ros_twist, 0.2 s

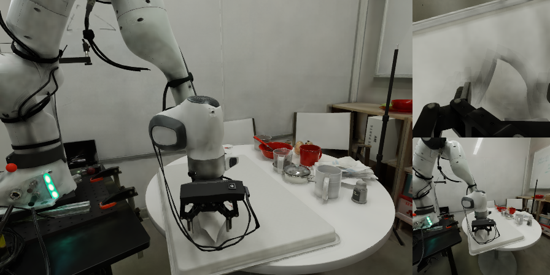R 338 -342 50, 0 0 -100, -85 53 0, 88. Camera 63 -800 459, 50 82 -28, 84 -53 -5

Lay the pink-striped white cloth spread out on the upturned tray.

twist: {linear: {x: 0.000, y: 0.000, z: 0.000}, angular: {x: 0.00, y: 0.00, z: 0.00}}
gripper: {position: 0.088}
